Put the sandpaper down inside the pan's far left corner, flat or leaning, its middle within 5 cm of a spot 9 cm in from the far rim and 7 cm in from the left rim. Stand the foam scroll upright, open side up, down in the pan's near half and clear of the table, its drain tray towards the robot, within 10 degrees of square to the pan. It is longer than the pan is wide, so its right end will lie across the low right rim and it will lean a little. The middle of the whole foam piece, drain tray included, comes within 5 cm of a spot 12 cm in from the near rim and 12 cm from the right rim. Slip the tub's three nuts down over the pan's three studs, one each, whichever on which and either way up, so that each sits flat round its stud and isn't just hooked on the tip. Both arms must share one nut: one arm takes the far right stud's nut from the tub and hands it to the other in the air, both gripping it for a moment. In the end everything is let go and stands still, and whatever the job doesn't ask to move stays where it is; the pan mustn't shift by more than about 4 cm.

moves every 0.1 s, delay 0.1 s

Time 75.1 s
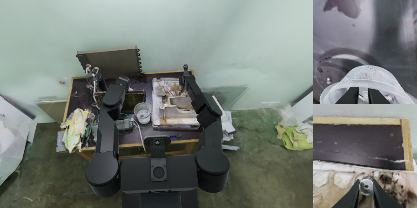C560 R548788462496583555600500508019e573723366 L441795440497598517469515406012e440704372

R500504499
R500504500
R500506500
R500506500
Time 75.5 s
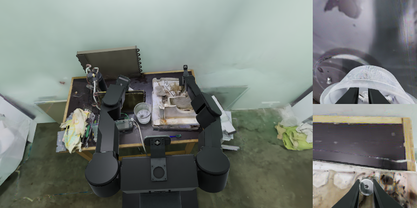C560 R548789462496583555600500508019e572723366 L441795440497598517469515406012e440704372

R500504500
hold
hold
hold
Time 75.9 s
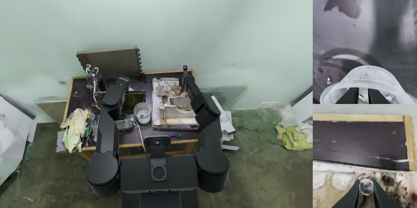C560 R548790462496584555600500508019e571723366 L441795440497598517469515406012e440704372

hold
R500499501500500500516
R500499501500500500516
R500499501500500500514
R499498501
hold
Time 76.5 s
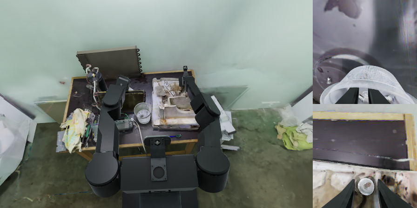C560 R548791462496584554600499508033e571723366 L441795440497598517469515406012e441704372

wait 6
R500487499500500501500 L500497502
R499475497500500502500 L500494504
R489454497501498513500 L499481504
R487444494500499523500 L497468504e467479501
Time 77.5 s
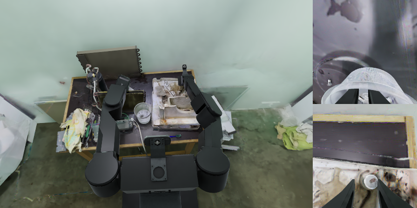C560 R544783460489585551599507508033e575723365 L442795439495599515470513406012e439703372

R484437493501499528500 L497453505502501498490
R479438490500498531500 L492439511504500498490
R475445487499498532500 L498428514505502499490
R476449487499499532500e506518487 L503424513504502499490
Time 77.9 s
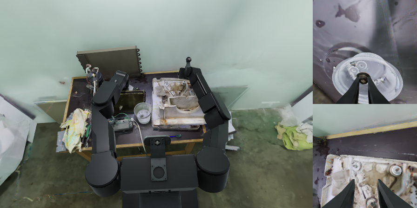C560 R534758456453574547586550509033e584724360 L442780437496599513470511405012e429695371

R477458486498499532500e500524486 L509429513503500491490
R474463485498499534500 L508435514503496484490
R467470484498498534500 L503446511501493476490
R465473483498497535500 L502453510499491470490
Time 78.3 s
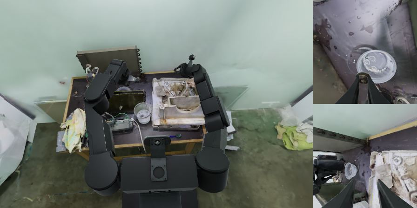C560 R525742450423546543554584506033e583733356 L453759439520597512474517405012e423686370

R468476483497498534500 L500456510498489469490
R472476484496498533500 L500456512498488469490
R475479486498498527500 L508459511498489469490
R478483490499499521500 L515463509498489469490
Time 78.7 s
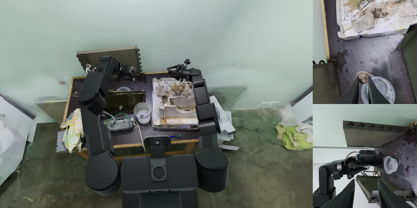C560 R513733444408510538511599501033e575743351 L461745440562578511494518402012e419686369

R480491493499500512500e478516494 L528470505497490468490
R481497496500501505500e481510497 L533482500495491468490
R485499498 L539489497495492469490
R490500498 L545486496496493470490
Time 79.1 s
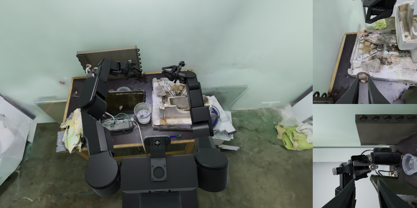C560 R505730442407500537500600500033e568747350 L479736441590541518515510402012e416696367

R496502499 L543483494498496475490e502530495
R498502498 L540483494499498479490e508522498
R499502498 L531488494501501488490
R499503499 L523486496501500490490
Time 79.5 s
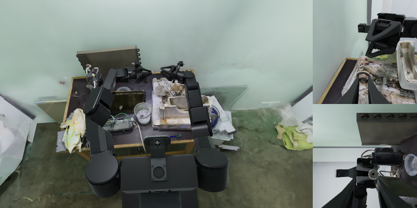C560 R504729442407499538499600500033e567748350 L494733440597512522522500403012e417709365

R500503499 L509490500501499496490
R500503499 L501492500
R499503499 L498492502
L498491502
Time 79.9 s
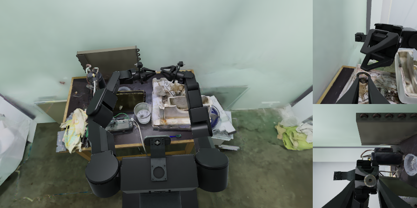C560 R504730442408500538500600500033e567748350 L497732440597507523523498403012e418711365

L498492502
L498491502
L498492502
L497495502
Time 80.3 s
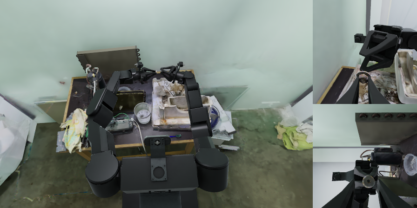C560 R504730442407500538500600500033e567748350 L497732439597507523523499403012e418711365

L498496502
L498496502
L498496502
L498498502
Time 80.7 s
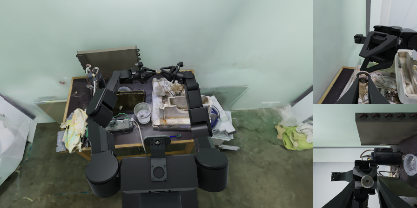C560 R504730442408500538500600500033e567748350 L497731439597507523523500403012e418711365

L498499501
L498501501
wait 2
L498501501
L498501501
hold
R496499499500500500511
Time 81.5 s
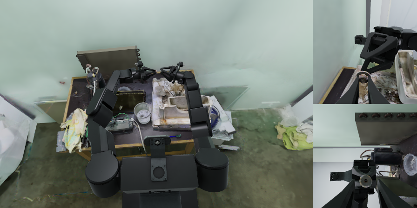C560 R504730442407500538500600500033e567748350 L497731440597508523523500403012e418711365

R490499499500500500511
R486499498500499500507
R485500498
R489500499
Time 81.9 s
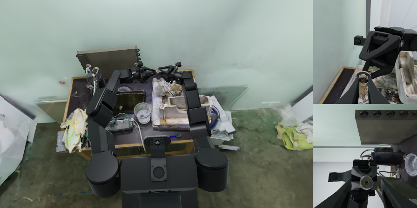C560 R500730441407500538500600501043e565748350 L497731440597508523523500403012e418711365

R492499499
R494500500
R496500500
hold
